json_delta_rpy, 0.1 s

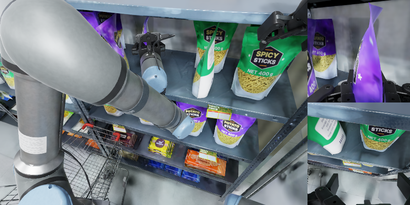R 371 -231 324, 48 0 -88, -1 -100 0, 88. L 647 155 191, 97 24 -7, 24 -97 0, 36. Camera -39 15 559, 66 13 -74, 12 -99 -6

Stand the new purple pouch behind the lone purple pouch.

{"left": {"position": {"x": 9.4, "y": 9.0, "z": -0.3}, "rotation": {"roll": -0.1, "pitch": 0.0, "yaw": 2.2}, "grip": 0.00}}
